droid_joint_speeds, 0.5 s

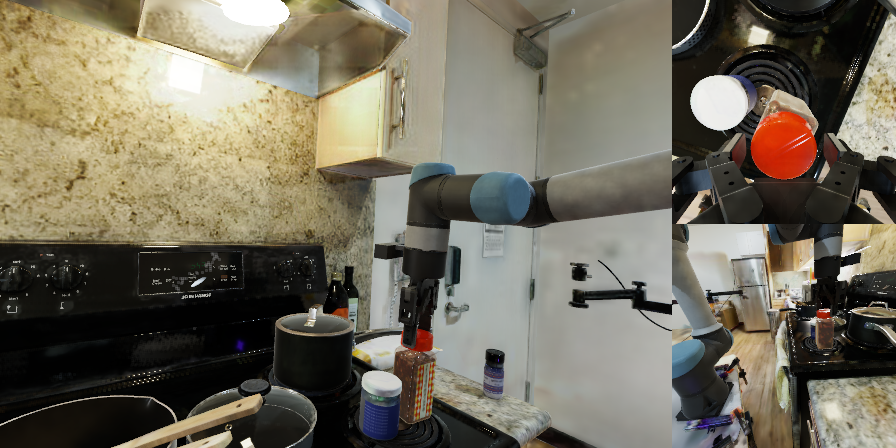R joints -184 -95 104 -102 -90 -23, 471 105 148, 6 0 -100, 34 -94 3, 69. Camera 75 600 332, 80 -60 1, -60 -80 5

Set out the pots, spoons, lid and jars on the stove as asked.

[0.00, -0.04, -0.28, 0.32, 0.00, 0.00, 0.00]
